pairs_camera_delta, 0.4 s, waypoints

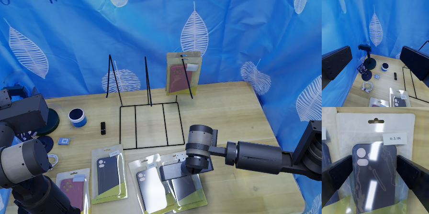R 70 235 879, -6 32 94, 98 -17 12, 72. L -377 -25 636, -32 -45 84, 94 -29 20, 86. Camera 867, 0 -58 -81

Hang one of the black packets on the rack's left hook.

R: position x=+0 y=-7 z=-10 rotation rx=-0.2 ry=+0.3 rz=+0.1 grip=-7 | L: position x=+0 y=+0 z=-1 rotation rx=+0.1 ry=+0.0 rz=+0.0 grip=+1
